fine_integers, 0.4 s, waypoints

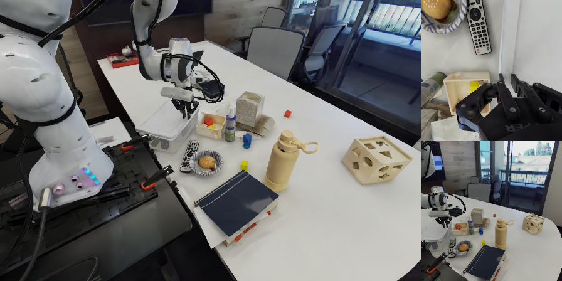R 443 187 134, -1 0 -100, -57 82 1, 22. Camera 81 -543 684, 43 62 -66, 82 -57 0
44255,18704,13402,9432,-29864,-127,2175

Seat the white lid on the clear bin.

44162,18513,14045,9422,-29900,-39,25
